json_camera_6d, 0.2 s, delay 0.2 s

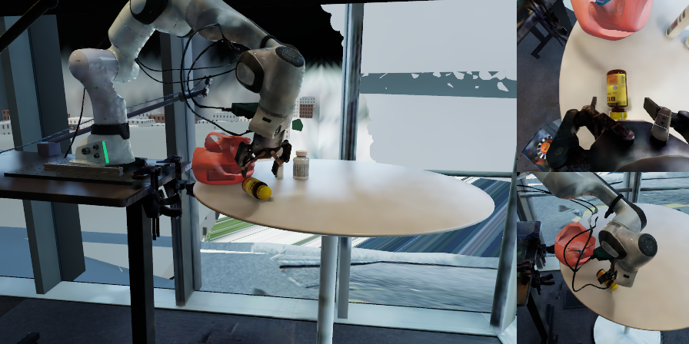R 1 7 1024, -20 77 60, 91 -8 40, 87. Camera 289, 0 -98 -21
{"arm": {"position": [0.001, 0.007, 1.024], "rotation": [-0.357, -0.629, 0.691, 0.913, -0.079, 0.399], "gripper": 0.087}}

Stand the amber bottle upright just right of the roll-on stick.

{"arm": {"position": [-0.005, 0.041, 1.046], "rotation": [-0.357, -0.629, 0.691, 0.914, -0.080, 0.399], "gripper": 0.088}}
